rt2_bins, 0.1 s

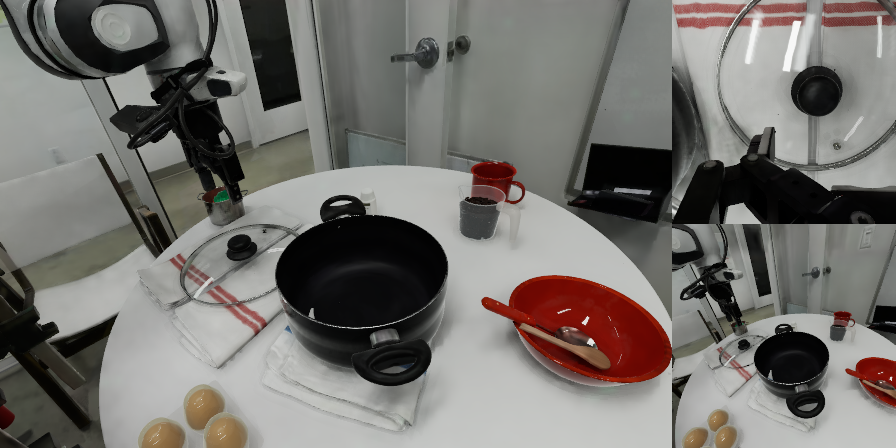R 510 146 155, 0 0 -100, -4 100 0, 84. Camera 309 -383 406, 55 64 -54, 71 -70 -11

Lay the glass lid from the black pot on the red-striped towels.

1 128 128 128 128 128 128 1
